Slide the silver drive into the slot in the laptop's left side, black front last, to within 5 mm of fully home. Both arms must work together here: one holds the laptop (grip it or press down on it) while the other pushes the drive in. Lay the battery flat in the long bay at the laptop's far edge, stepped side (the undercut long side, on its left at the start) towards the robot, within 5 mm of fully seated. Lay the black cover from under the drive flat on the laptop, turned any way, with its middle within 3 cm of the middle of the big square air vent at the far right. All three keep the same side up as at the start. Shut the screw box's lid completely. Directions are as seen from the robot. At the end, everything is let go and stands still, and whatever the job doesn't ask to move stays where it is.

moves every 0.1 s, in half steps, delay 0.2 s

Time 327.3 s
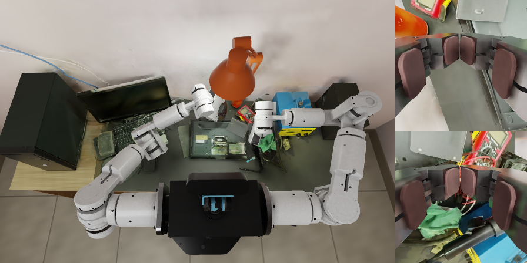C568 R577809379513589543529455584015e643700345 L534808400534592521464533413015e433741341

done
